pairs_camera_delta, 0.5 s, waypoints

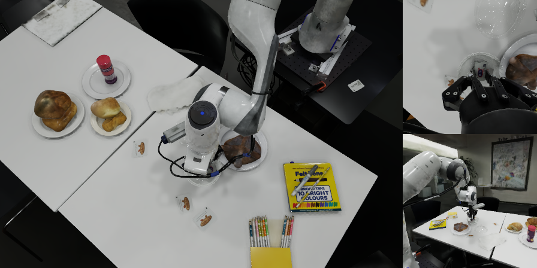R 5 110 1057, 1 46 89, 87 -44 22, 33. Camera 1037, 0 -46 -89

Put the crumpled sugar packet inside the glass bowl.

position x=-1 y=+1 z=+2 rotation rx=+0.1 ry=-0.5 rz=+0.4 grip=-32
